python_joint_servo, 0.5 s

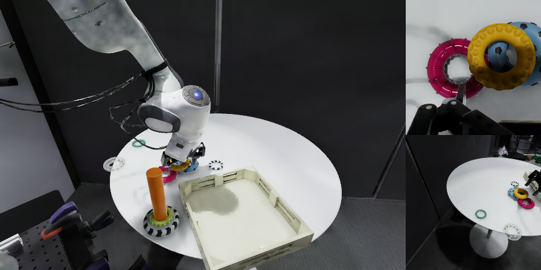R joints -13 27 10 -127 48 151 63, 553 17 59, 14 40 -91, 94 -33 0, 88. Camera 185 -484 536, 60 63 -49, 72 -69 0
arm.servo_j([-0.230, 0.478, 0.175, -2.217, 0.836, 2.639, 1.092])
arm.gripper.move(0.088)

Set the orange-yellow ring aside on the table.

arm.servo_j([-0.218, 0.555, 0.195, -2.166, 0.846, 2.678, 1.093])
